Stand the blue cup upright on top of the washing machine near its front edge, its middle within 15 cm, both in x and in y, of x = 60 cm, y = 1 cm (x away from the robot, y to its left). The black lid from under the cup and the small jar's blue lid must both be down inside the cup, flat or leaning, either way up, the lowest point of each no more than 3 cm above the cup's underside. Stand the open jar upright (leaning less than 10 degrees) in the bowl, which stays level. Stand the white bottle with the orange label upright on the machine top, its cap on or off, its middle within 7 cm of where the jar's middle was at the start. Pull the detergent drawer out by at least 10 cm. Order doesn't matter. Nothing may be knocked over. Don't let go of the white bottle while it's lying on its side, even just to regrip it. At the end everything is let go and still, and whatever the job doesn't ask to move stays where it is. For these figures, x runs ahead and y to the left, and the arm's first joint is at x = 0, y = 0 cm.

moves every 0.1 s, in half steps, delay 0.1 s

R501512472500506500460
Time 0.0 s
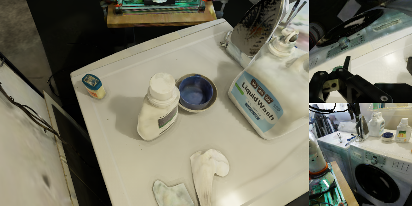C562 R517581431503600493600497497084e507521555

R501522447502510499460
R501532419502516499460
R502538403503518501466
R500538393503520501476
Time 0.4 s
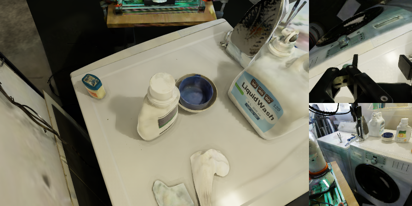C562 R517584426503600493600496494058e507519551

R501526415503516501485
R500524413503516501494
R501522410503518501500
R503524401501520502500
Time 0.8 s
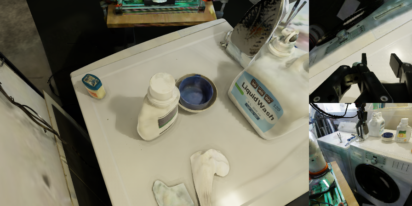C562 R518590415503600495599497486039e509514538

R502518417501516502500
R500524413501516502500
R500526409501518502500
R499528398501520502500
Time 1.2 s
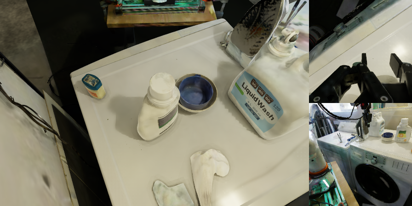C562 R518594404502600495598497479039e510511526

R498522417501516502500
R498524412501516502500
R496526406501516502500
R496528397501518502500
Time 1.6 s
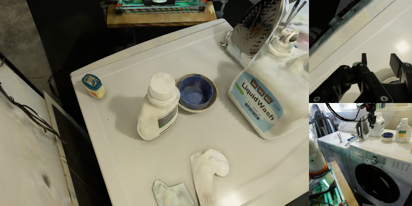C562 R519599393503600496596496472039e510510514

R497522415499514503500
R495526412500516504500
R495528407500516504500
R496530397500518504500
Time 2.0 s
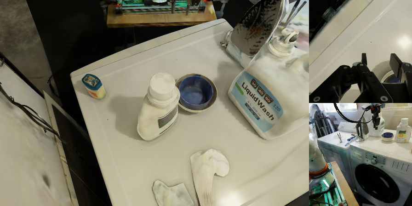C562 R519603383503600497594497465039e510511502

R496524413499514503500
R496528409501516502500
R496528406501518502500
R496530397502520504500
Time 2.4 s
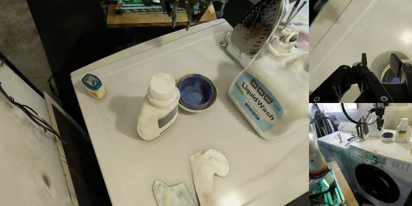C562 R519608372502600498591497459039e510514490

R496524413500514504500
R497528411502514504500
R498530410502516504500
R498528405502518504500
